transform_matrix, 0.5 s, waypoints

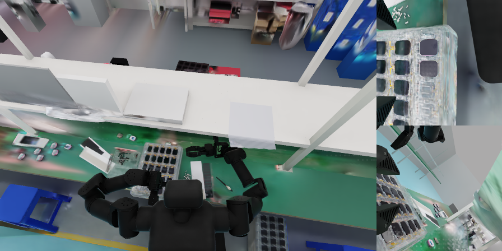R 446 -16 163, -7 100 -2, 83 5 -56, 49. L 242 155 148, 28 -4 -96, 15 99 0, 100. Camera -116 -40 1373, 54 1 -84, -1 -100 -2
right matrix: 0.558 0.826 -0.075 0.446 0.059 0.050 0.997 -0.016 0.828 -0.561 -0.021 0.163; gripper: 0.049
left matrix: -0.950 0.146 0.277 0.242 0.139 0.989 -0.045 0.155 -0.280 -0.004 -0.960 0.148; gripper: 0.100

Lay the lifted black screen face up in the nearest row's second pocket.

done
